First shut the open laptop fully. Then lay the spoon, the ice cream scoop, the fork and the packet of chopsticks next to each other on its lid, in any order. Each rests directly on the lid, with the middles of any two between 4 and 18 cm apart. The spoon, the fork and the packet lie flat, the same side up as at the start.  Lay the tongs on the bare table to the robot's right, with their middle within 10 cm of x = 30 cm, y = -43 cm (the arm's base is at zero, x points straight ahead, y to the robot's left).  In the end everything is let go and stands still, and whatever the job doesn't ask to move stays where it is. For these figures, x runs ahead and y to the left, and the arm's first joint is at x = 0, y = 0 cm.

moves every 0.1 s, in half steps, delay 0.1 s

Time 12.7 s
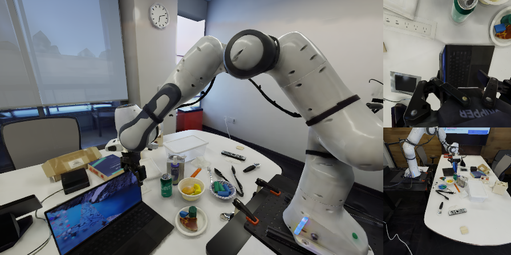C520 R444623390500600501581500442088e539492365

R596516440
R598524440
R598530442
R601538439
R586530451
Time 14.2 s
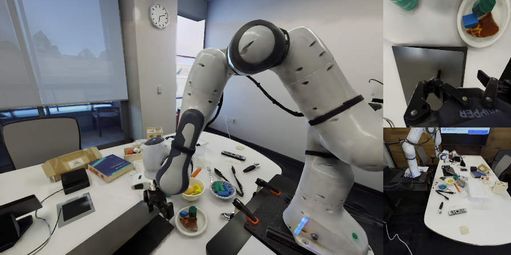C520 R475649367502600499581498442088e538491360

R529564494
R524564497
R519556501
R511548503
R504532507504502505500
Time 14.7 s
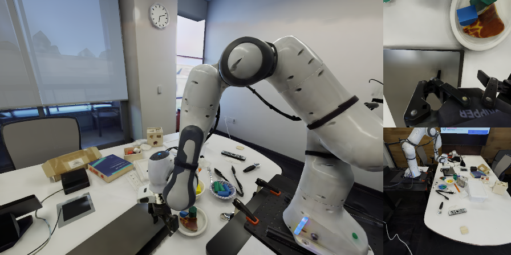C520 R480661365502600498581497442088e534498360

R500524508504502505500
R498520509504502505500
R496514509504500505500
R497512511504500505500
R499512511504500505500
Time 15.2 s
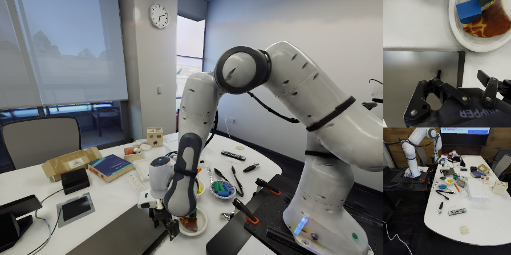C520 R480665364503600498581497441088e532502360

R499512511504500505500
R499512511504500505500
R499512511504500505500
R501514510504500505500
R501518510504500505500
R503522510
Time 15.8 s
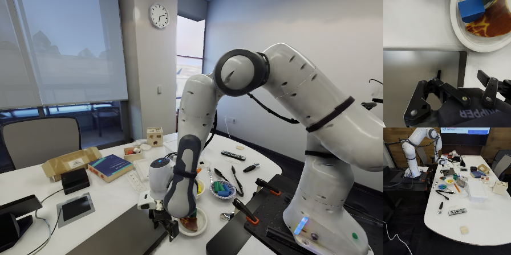C520 R479666365502600498581497441088e531503360

R503522510
R503522510
R505522509
R505520509
R505520509
R505520509
R505520509
R505520509
R505520509
R505520509
R508500512
R511480516
R532448535503504503500
R554418552503508503500
R572406565503518503500
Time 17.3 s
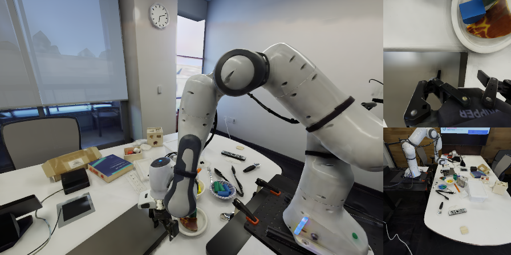C520 R480664367502600499580498441088e533501361

R583402568501524504500
R589410567501528504500
R592420562501536504466
R593430559501544504466
R576444541501538504469
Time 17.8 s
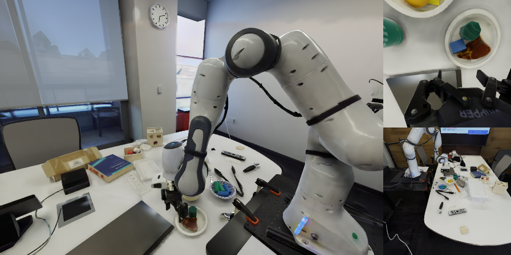C520 R492653380502600500569498427075e541490366

R573448540502542506480
R572450542502546506490
R576450550502552506500
R582448556502556506500
R583448560502558506500
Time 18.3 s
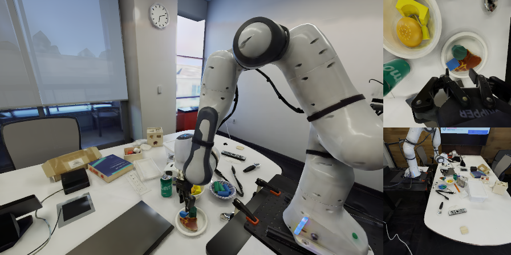C520 R502648388503600499546498411054e547484369

R585448560502558506500
R584448558504558505500
R584450558504558505500
R584452556504558505500
R584454556504558505500
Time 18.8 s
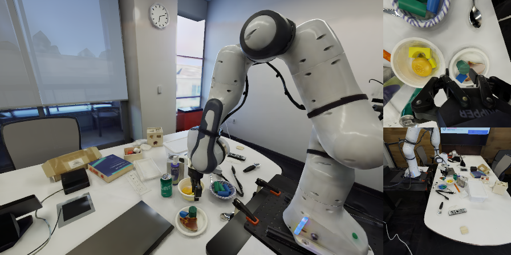C520 R514644400502600499512498401054e554479373

R584454556503558503500
R584456558505560503500
R584456556503560503500
R585458553503558503500
R585458551503558503500
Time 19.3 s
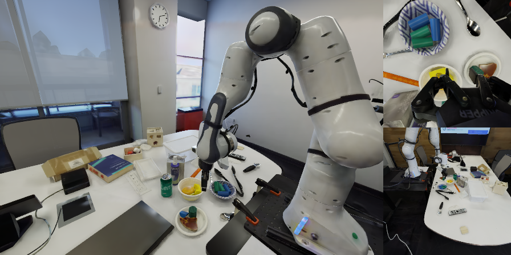C520 R526640412501600499477500403054e560476377

R587460551503558503500
R586460549501558502500
R586462547501558502500
R586462547501560502500
R585462545501560502500
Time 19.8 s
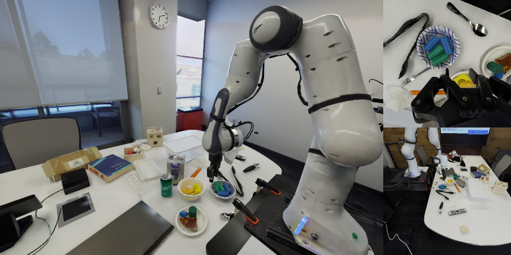C520 R539637424501600500445501417054e565474379

R584464543499560502500
R583464544499558504500
R581466544499558504500
R577468547499558504500
R575470548499560504500
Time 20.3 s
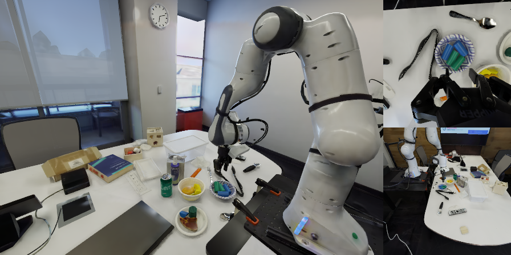C520 R552634435502600500419502441054e570472382

R574472550499560504500
R574474550499560504500
R572476551499560504500
R572478551499560504500
R572482551499558502500
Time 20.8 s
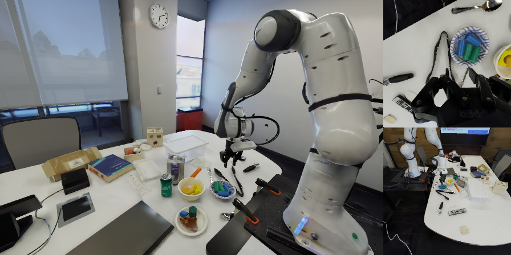C520 R565631446501600500404501473054e574472384

R574486550501558502500
R575492552501560502500
R575498552501560502500
R575502554499560502500
R576504556499560502500
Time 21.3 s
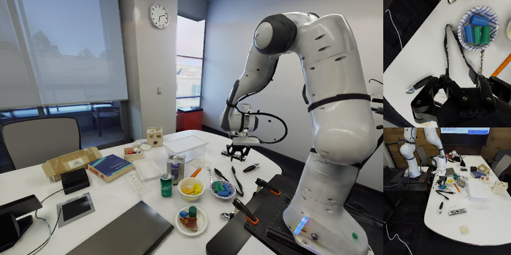C520 R577628457501600500400501508054e576473387

R578506557499560502500
R578510557501560502500
R576512556500560500500
R576516556500558500500
R576518556500558500500
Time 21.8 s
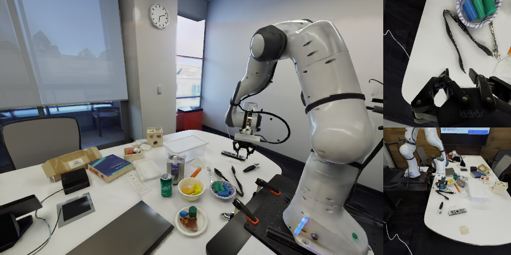C520 R589629468501600500409501542054e576478394

R576522558501560502500
R579526559501560502500
R581532559501556502500
R581538561501552502500
R575538554501544502500
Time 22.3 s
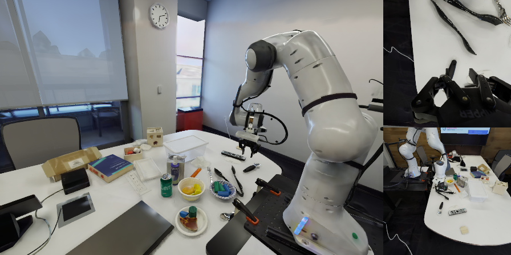C520 R601632479501600500428501570054e577485402

R573546553501536502500
R568550550501530502500
R563550547501526502500
R547540535501520502500
R537540527501514504500
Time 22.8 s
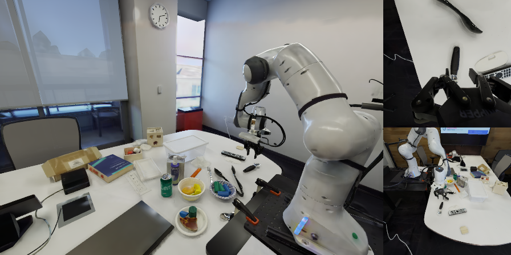C520 R613640488502600499441502580054e578494410

R529538521501510504500
R524536518501508504500
R525532514501508504500
R522528513504508505500
R519524507504508505500
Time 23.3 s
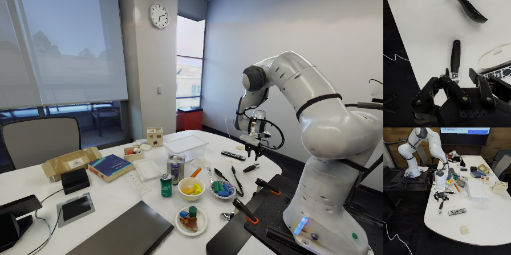C520 R615645491502600499442503581054e579500414

R518522505504508505500
R516520504503506503500
R516520504503504503500
R516518504503504503500
R515512502503506503500
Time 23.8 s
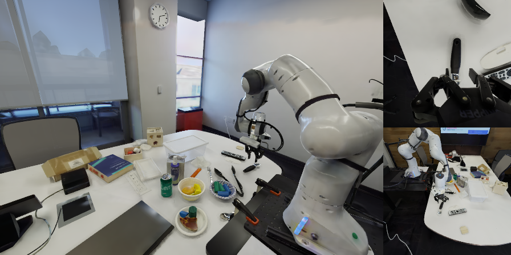C520 R616649492502600498443503582054e580504416

R515508502504506505500
R515504500505506505500
R515500500505506505500
R515500500505504503500
R515500500505504503500
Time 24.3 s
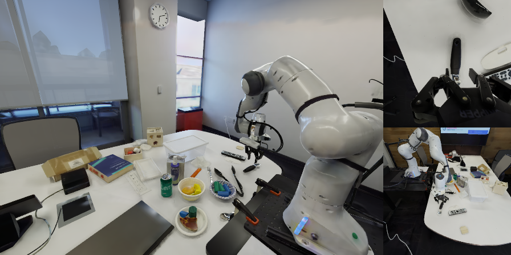C520 R616650492501600498444502583054e581505417

R512500499
R510498499
R506498498
R501496498
R497496497
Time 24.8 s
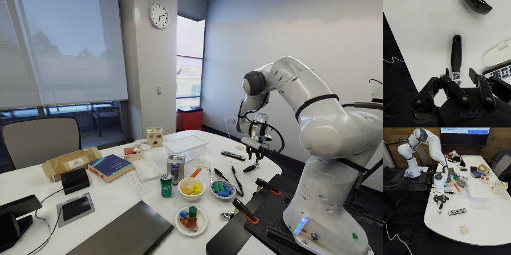C520 R618651493500600500445500583054e582505417

R496496495
R498496494
R498496494
R499494496
R499494496
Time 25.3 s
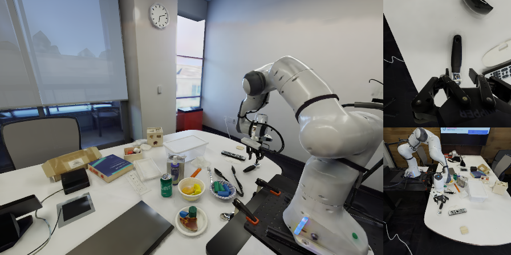C520 R618651493500600500445500583054e582505417

R497494497
R498496499
hold
hold
hold
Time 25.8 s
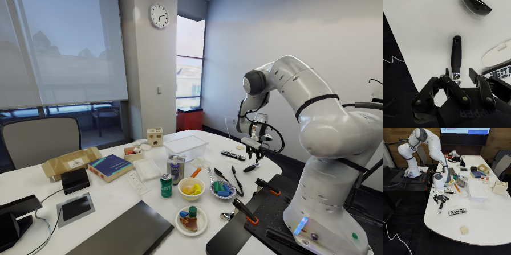C520 R618650492500600500445500583054e582505417

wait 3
R502520499
R500540500
R501554502
R501564504500498500500
R504564507
R506560515
R507552519
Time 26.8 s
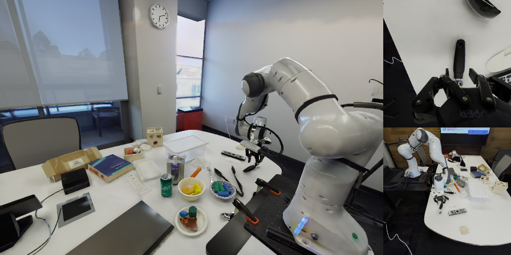C520 R617657490501600499444501583054e582508418

R506546521
R506540521
R506540521
R505540519
R505538519
